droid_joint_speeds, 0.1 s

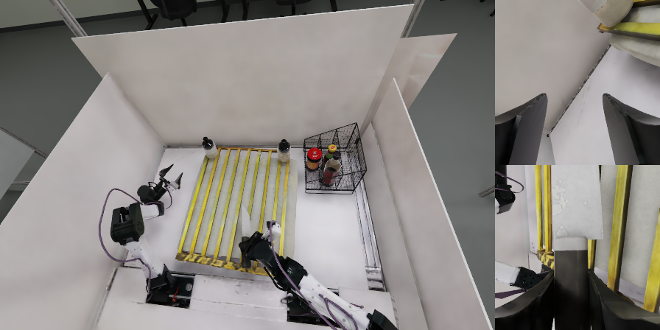R joints 58 49 33 -12 11 69, 161 -43 182, 61 61 -51, 0 -64 -77, 32. L joints 20 122 54 74 54 44, 512 361 134, 82 -56 6, -33 -57 -75, 60. Camera -12 -196 1064, 51 17 -84, 9 -99 -14

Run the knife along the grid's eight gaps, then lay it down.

[-0.61, -0.39, -0.04, -0.43, -0.45, -0.65, 1.00, 0.00, 0.00, 0.00, 0.00, 0.00, 0.00, 0.34]
